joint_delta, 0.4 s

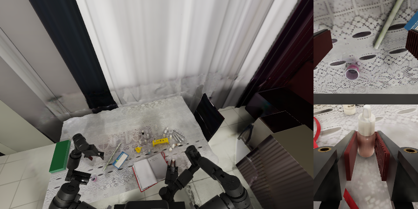R joints -36 96 0 -103 -1 131 124, 355 -176 29, 85 -19 -50, -21 -98 0, 21. L joints 50 72 -96 -112 -47 142 -50, 377 462 121, 0 -2 -100, 2 -100 2, 86. Camera -74 -48 1244, 68 0 -73, -4 -100 -3

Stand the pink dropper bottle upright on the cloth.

R500500499501500498501515
